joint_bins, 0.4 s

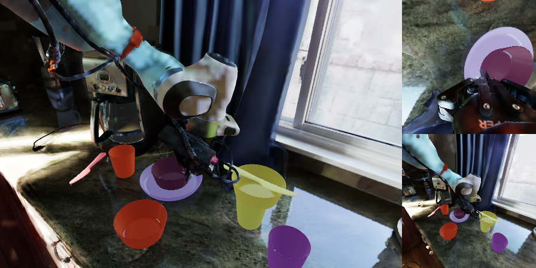R joints -5 23 -2 -109 18 127 -28, 604 -20 46, -5 24 -97, -16 96 25, 2. Camera 193 -407 481, 68 57 -47, 64 -76 1

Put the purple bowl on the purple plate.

128 128 128 128 127 128 129 74
